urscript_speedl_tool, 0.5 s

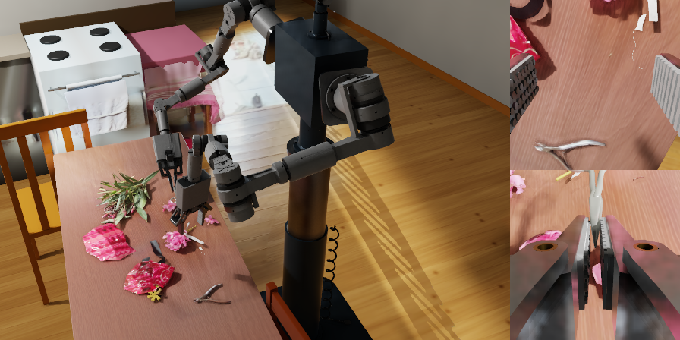R -289 1181 1615, 20 64 -74, -97 1 -26, 6. L -197 1110 1316, -12 99 10, 76 2 64, 65. Base. Camera 1261, 0 56 83, 100 0 0

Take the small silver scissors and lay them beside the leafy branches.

speedl(in_tool([-0.040, -0.006, -0.043, -0.10, -0.03, 0.08]), a=5) # right
rq_move(252) # right
speedl(in_tool([-0.039, -0.007, -0.010, 0.03, 0.07, -0.12]), a=5) # left
rq_move(45) # left
set_base([0.000, 0.000, 0.000])
